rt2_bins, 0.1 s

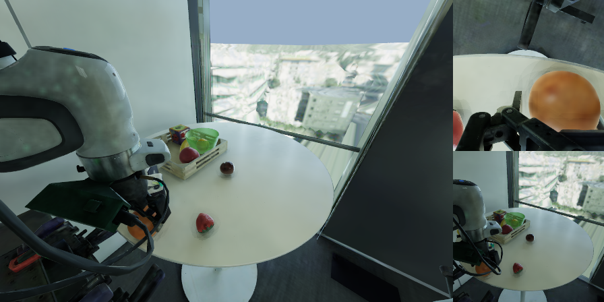R 323 -77 36, 1 0 -100, -36 93 0, 88. Camera 240 -365 377, 72 48 -50, 57 -82 3

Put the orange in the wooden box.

0 128 128 128 128 128 128 0
